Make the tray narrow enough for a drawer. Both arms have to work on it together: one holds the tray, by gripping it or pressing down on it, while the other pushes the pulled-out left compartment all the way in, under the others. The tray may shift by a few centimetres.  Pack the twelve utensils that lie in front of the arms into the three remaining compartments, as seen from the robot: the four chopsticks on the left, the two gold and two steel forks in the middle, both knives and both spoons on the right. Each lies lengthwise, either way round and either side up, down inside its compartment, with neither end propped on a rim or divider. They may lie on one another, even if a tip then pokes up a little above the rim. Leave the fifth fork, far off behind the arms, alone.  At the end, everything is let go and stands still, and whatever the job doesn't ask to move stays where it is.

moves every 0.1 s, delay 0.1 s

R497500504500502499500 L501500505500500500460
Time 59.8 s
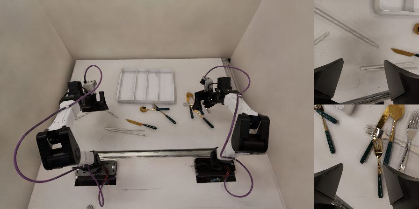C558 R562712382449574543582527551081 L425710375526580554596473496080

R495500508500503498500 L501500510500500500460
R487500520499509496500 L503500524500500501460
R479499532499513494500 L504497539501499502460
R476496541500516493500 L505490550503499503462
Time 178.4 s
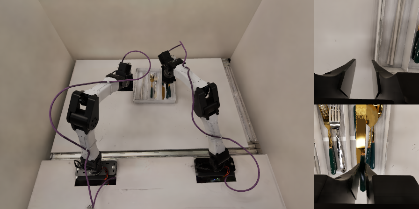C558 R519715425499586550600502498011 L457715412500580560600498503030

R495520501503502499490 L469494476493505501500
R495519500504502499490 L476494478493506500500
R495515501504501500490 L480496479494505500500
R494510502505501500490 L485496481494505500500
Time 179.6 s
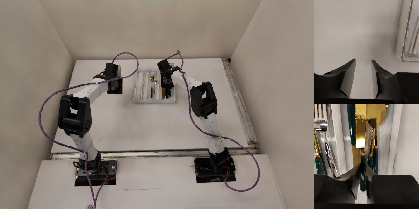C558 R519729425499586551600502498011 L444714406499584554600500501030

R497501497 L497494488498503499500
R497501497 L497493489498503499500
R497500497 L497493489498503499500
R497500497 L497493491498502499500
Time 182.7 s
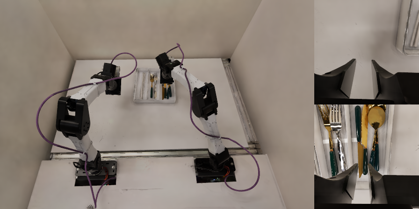C558 R518716424501586552600501497025 L443713403502586552600499498030

R535487486
R534486491504498502500
R535493485502497502500
R536494482501497502500
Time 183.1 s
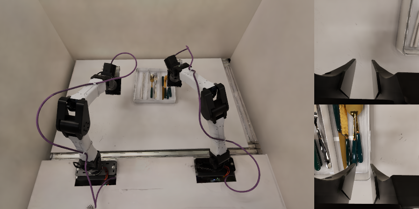C558 R531715417504586551600499494030 L443713403502585552600499498030

R533493485502497502500
R529494487502496502500
R522495490502496502500
R517496492501495502500
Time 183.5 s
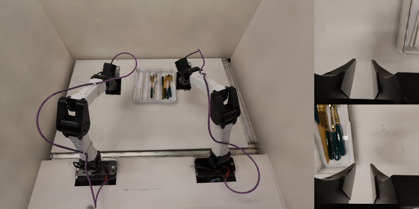C558 R543713412504586551600499493030 L443713403502585552600499498030

R514498493501496502500
R512499494500496502500
R510499494500496502500
R507498495500496502500
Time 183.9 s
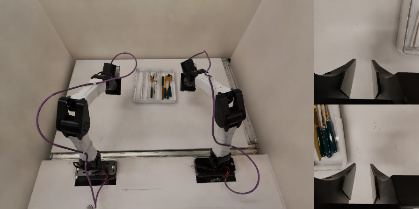C558 R548713410503586552600500494030 L443713403502585552600499498030

R506498495500497502500
R506498495500497502500
R507499495500497501500
R506499496500497501500
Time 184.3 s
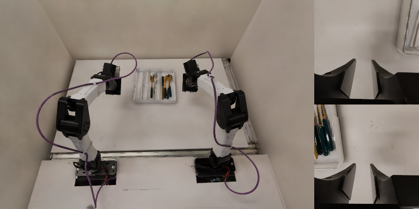C558 R551713409503585552600500495030 L443713403502585552600499498030

R503499497500497501500
R500499499500497502500
R499500499500497502500
R499500499500497502500
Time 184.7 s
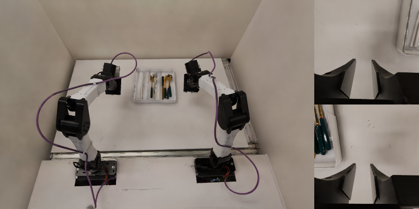C558 R552712408503585552600500495030 L443713403502585552600499498030

R500500499500497501500
hold
hold
hold
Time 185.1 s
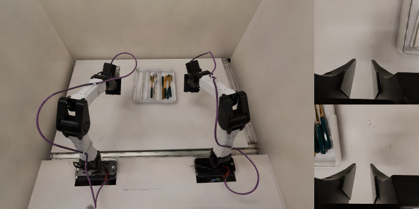C558 R552712408501585552600501497030 L443713403502585552600499498030

hold
hold
hold
hold
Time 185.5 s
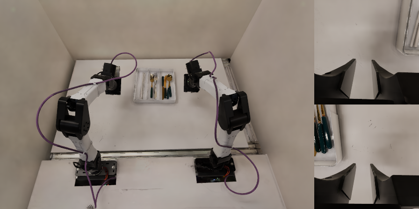C558 R552712408500585552600501498030 L443713403502585552600499499030

hold
hold
hold
hold
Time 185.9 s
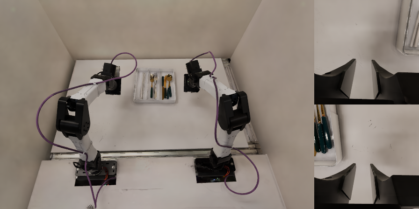C558 R552712408500585552600501498030 L443713403502585552600499499030

hold
hold
hold
hold
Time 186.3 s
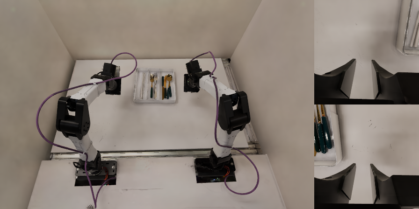C558 R552712408500585552600501498030 L443713403502585552600499499030

hold
hold
hold
hold
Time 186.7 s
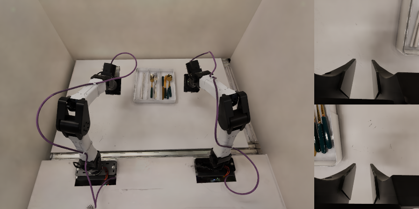C558 R552712408500585552600501498030 L443713403502585552600499499030

done
